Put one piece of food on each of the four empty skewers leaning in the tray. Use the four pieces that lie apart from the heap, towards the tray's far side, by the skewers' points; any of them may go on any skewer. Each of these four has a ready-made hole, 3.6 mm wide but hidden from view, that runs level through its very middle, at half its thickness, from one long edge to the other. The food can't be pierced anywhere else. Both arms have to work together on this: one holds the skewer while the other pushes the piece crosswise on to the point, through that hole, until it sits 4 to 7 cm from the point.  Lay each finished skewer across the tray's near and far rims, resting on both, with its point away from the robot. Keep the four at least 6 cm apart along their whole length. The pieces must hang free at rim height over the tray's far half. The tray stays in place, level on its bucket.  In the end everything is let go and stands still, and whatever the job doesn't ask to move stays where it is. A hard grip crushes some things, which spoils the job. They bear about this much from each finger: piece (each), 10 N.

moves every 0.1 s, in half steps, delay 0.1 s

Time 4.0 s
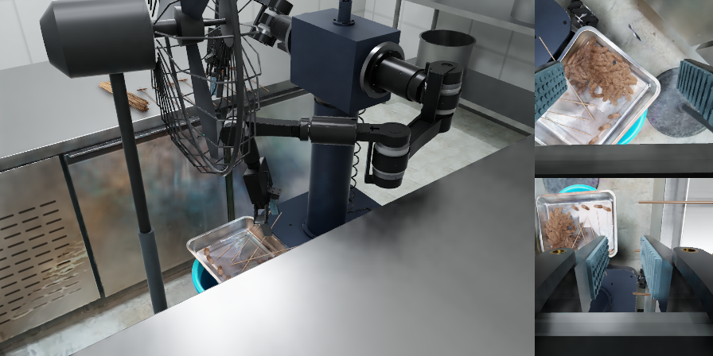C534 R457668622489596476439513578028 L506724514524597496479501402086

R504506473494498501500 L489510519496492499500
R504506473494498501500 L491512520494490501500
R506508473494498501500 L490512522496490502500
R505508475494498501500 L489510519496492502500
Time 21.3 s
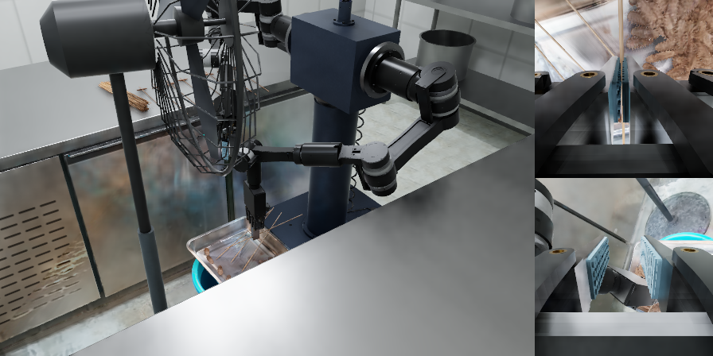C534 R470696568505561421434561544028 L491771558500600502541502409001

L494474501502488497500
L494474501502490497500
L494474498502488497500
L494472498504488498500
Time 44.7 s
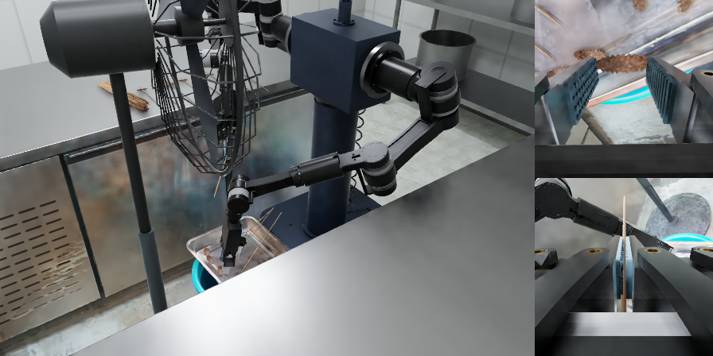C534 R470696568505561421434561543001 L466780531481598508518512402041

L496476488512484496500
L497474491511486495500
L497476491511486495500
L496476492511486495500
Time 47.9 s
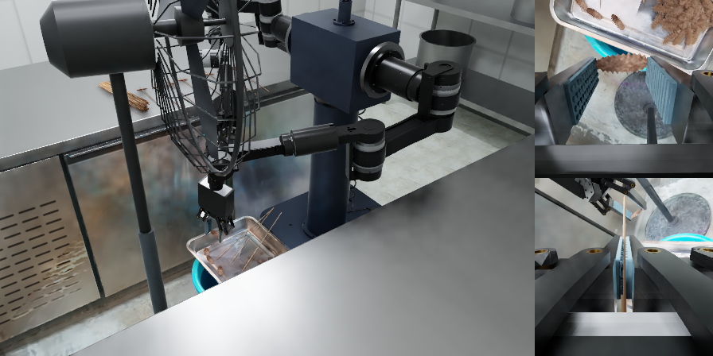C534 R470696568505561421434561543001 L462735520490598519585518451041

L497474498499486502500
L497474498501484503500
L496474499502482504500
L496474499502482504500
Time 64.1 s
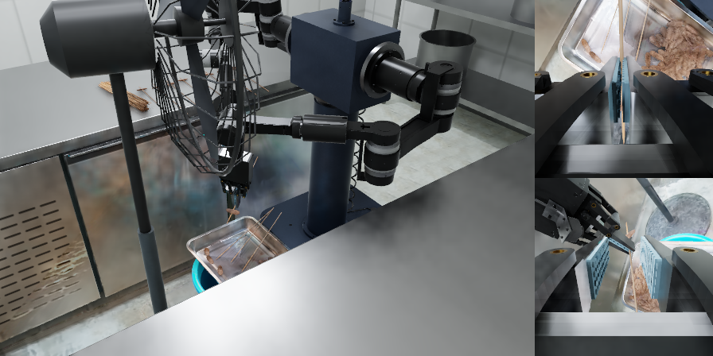C534 R470696568505561421434561543028 L477727544497598520595509471001

L506524487490508493499
L508524488492508494499
L508522488493508493499
L506522487493508493499
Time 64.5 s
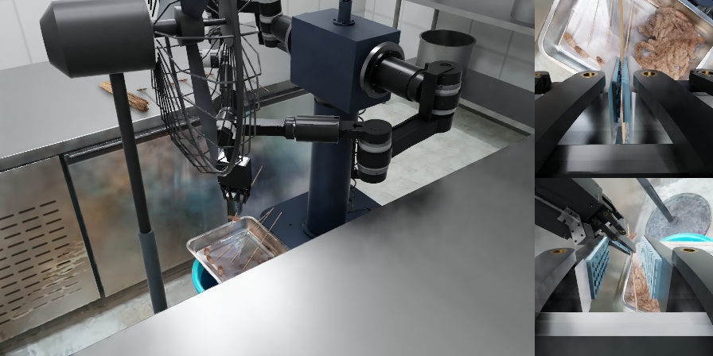C534 R470696568505561421434561543028 L479732541503599514594502465001

L507522490493510496499
L508522488495508497499
L506522487495508497499
L506522487495508497499
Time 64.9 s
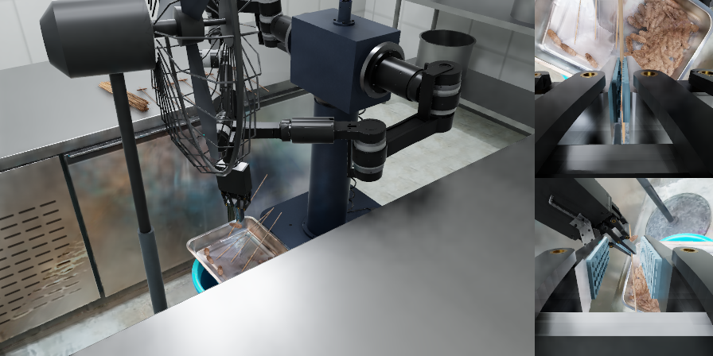C534 R470696568505561421434561543028 L480736539507599509591497459001

L508522488495508497499
L508522488495508497499
L508524488495508497499
L506522487497506498499
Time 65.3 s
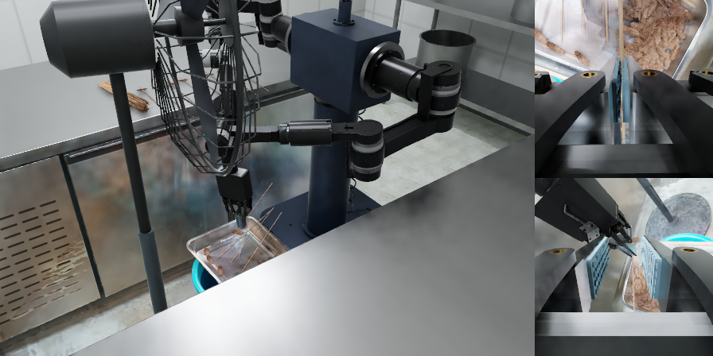C534 R470696568505561421434561543028 L482741536510599504588493453001

L506522487497506498499
L508524488497508498499
L508522488496508499499
L506522487497508501499
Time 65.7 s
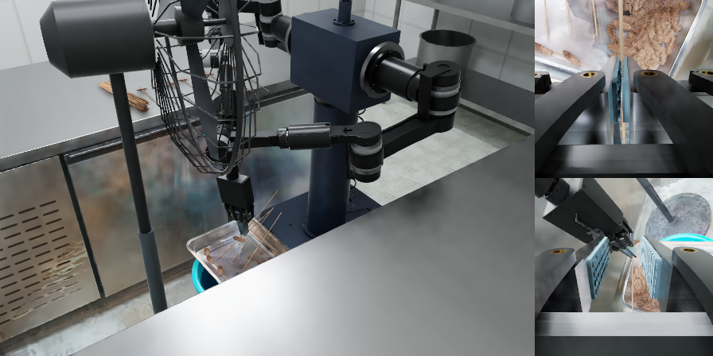C534 R470696568505561421434561543028 L484746533512599501585490449001

L507522486498508499499
L509522487497506498499
L506522487497506501499
L506522487497508501499
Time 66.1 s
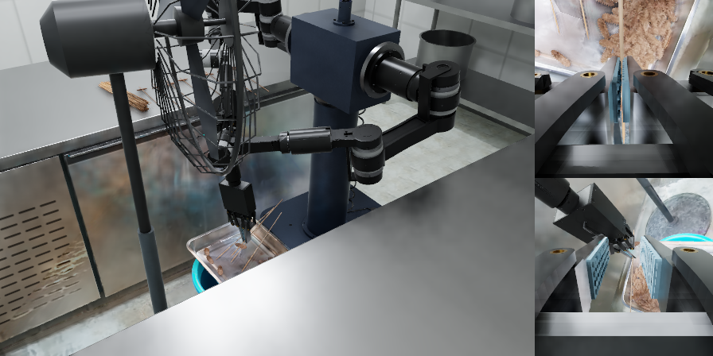C534 R470696568505561421434561543028 L485751530513599498582488444001

L507522486496508499499
L506522487497508501499
L508524488497508501499
L509524487496506499499
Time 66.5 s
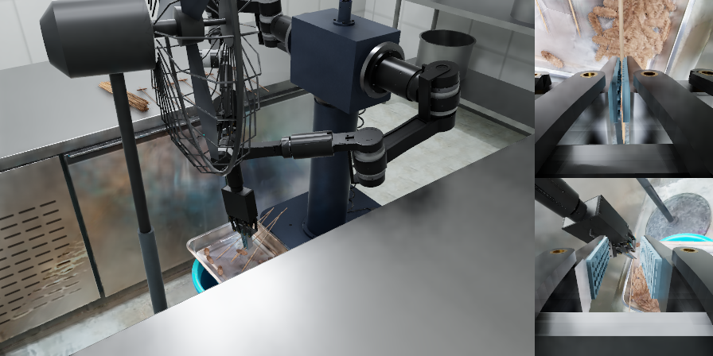C534 R470696568505561421434561543028 L487756527513599495579487439001

L508522488496506499499
L507522486497508501499
L507522486497508501499
L507522486496506499499
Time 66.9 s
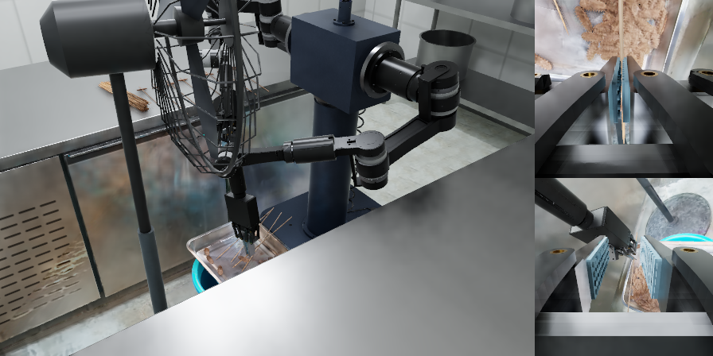C534 R470696568505561421434561543028 L488760524512599491575485436001

L508522488496508499499
L508522488496508499499
L508522488496506499499
L506524487496508499499
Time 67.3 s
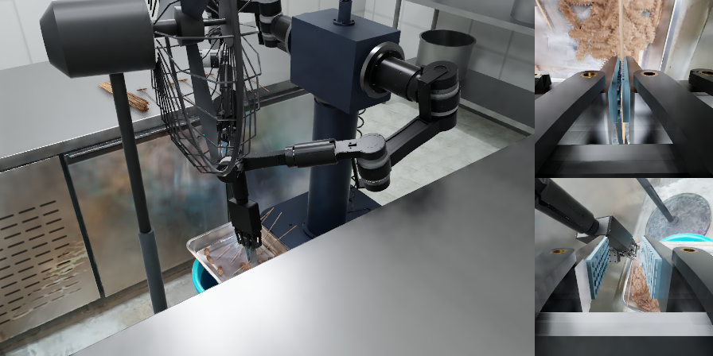C534 R470696568505561421434561543028 L490765522512598487571483432001

L506522487496508499499
L509522487496506499499
L509522487496506499499
L509522487494508501499
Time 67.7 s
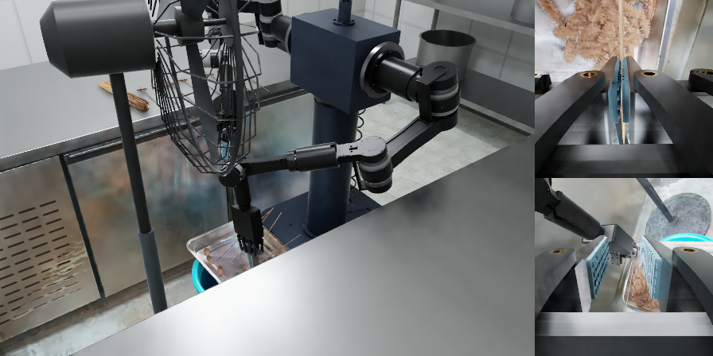C534 R470696568505561421434561543028 L492770519512598483567480429001

L506522487494508501499
L506524487494506498499
L507522490496506499499
L506522492496506499499
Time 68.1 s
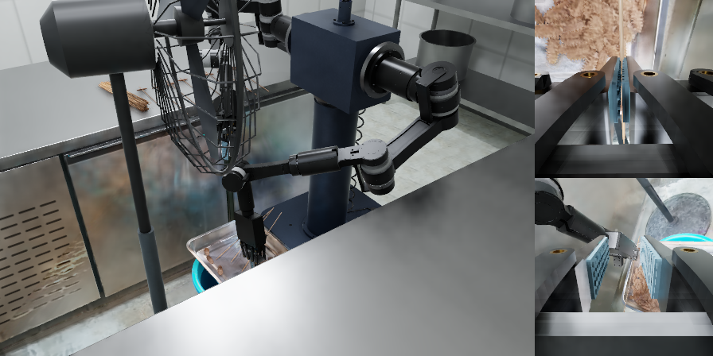C534 R470696568505561421434561543028 L493775516511597479564477426001

L504522493
L504520493498502499499
L503514495498504499499
L501514498
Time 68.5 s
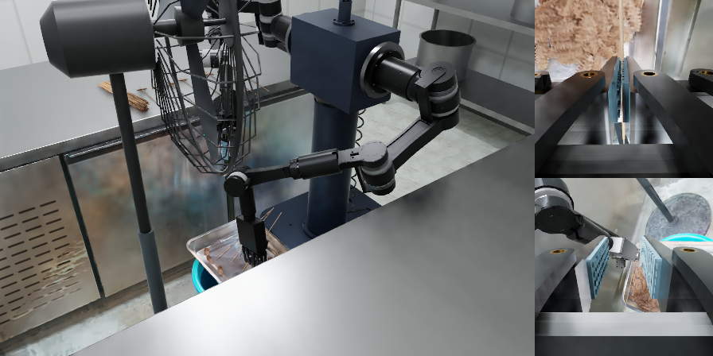C534 R470696568505561421434561543028 L494779514511597476561475425001

L499514497
L501514498
L501512498
L500512500
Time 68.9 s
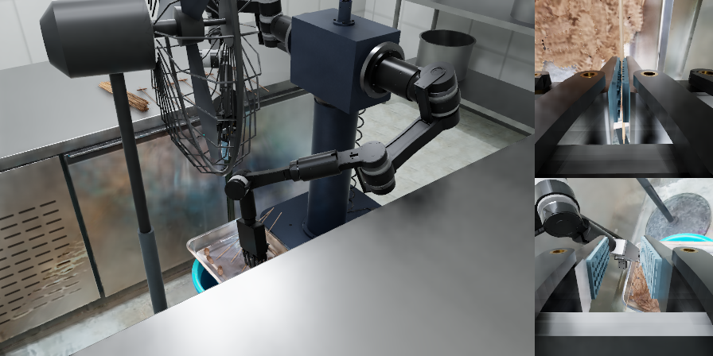C534 R470696568505561421434561543028 L494782514511597476561475425001

L500510500497502501499
L500506500
L501506498
L500508500
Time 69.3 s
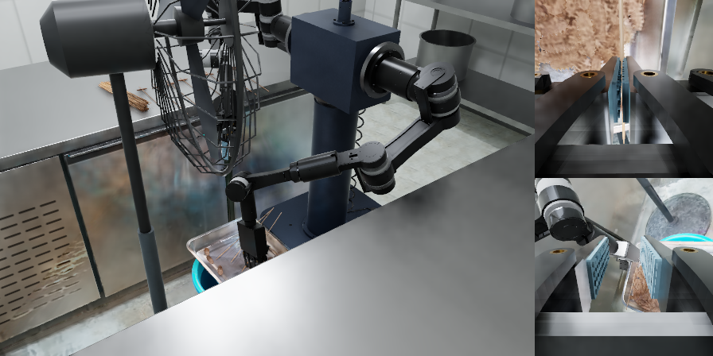C534 R470696568505561421434561543028 L494784514510596475560474424001

L500508500
L500506500
L500506500
L500506500
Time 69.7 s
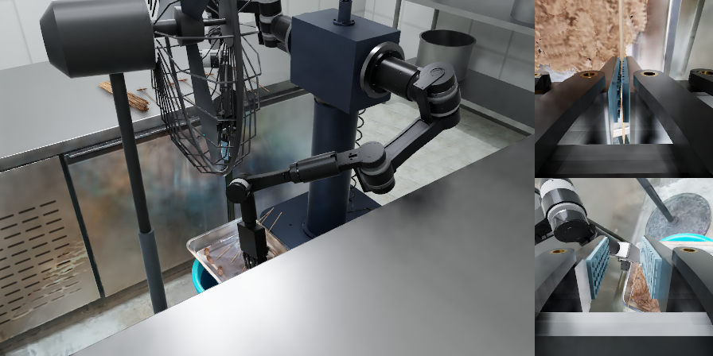C534 R470696568505561421434561543028 L494785514510596475560474424001

L500504500
L500504500
L500504500
L500504500
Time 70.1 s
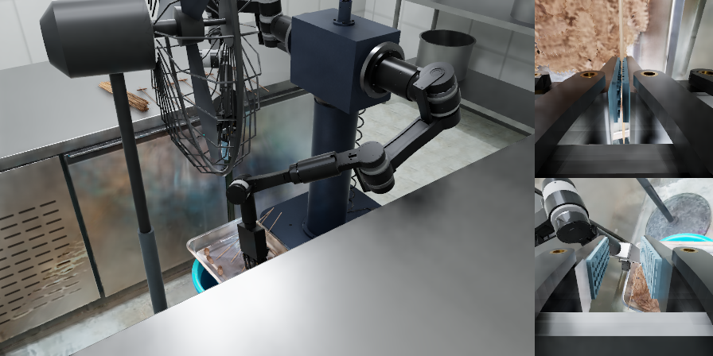C534 R470696568505561421434561543028 L494786514510596475560474424001

L500506500
L500506500
L500504500
L500504500
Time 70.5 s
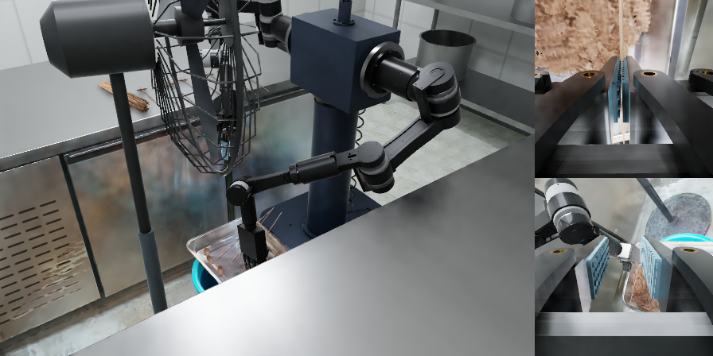C534 R470696568505561421434561543028 L494787514510596475560474424001

L500504500
hold
hold
hold
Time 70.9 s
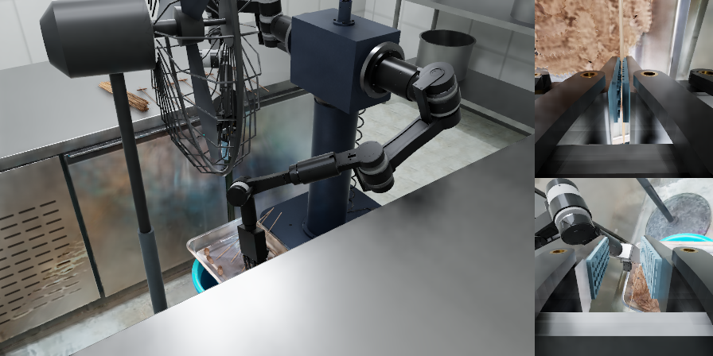C534 R470696568505561421434561543028 L494788514510596475560474424001

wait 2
L500502500500500500529
L500502500500500500529
L500500500500500500524
L500500500500500500506
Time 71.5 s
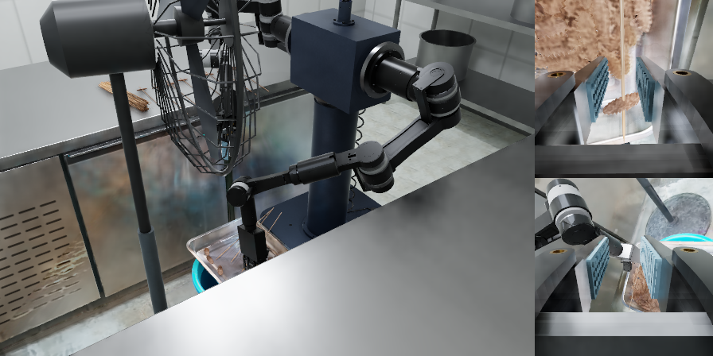C534 R470696568505561421434561543028 L494788514510596475560474424026

hold
hold
hold
L500488500
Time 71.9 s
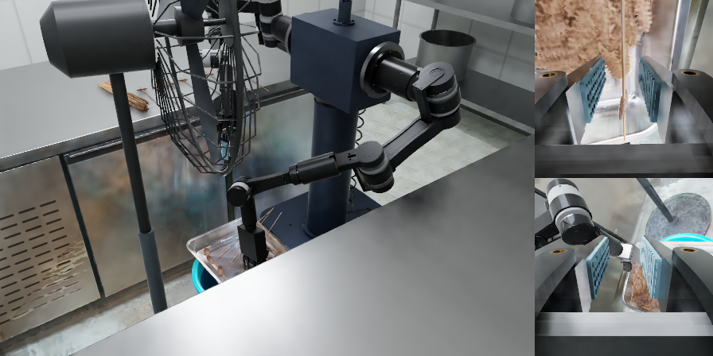C534 R470696568505561421434561543028 L494788514510596475560474424029

L500476500
L499478504503498499500
L499482509
L498490506
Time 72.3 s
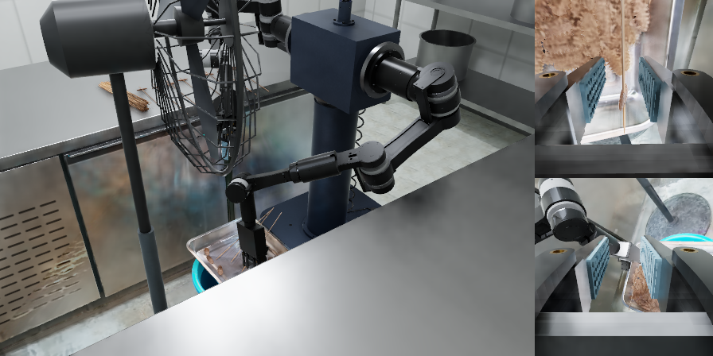C534 R470696568505561421434561543028 L494785515510597476560475424029

hold
hold
hold
L498504511501496503500
L491510538504490508500
